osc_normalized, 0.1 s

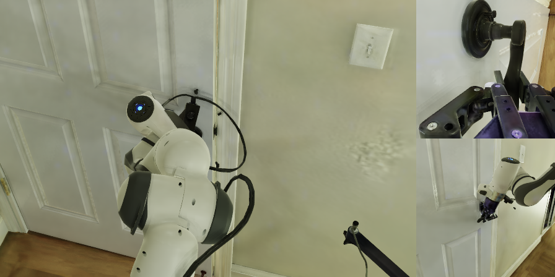R 780 122 96, 48 -5 -88, -88 7 -48, 21. Camera -355 -215 1538, 62 12 -77, 19 -98 0

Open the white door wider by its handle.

[0.023, -0.003, 0.000, 0.000, 0.000, 0.008, 1.00]
